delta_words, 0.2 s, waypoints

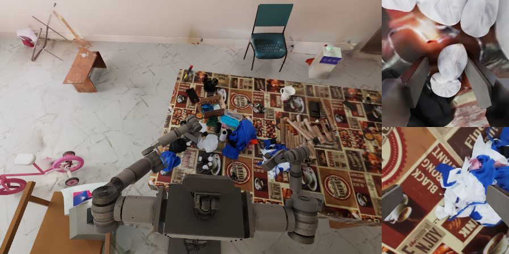R 491 1201 467, 2 96 28, 80 -18 57, 80. L 2 1318 674, 0 100 -1, 82 -1 -58, 35. Camera 1331, 0 86 52, 100 0 0

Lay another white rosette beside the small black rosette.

R right 0 tipaway 0 L left 1 down 1 away 1 tipaway 0 close 20
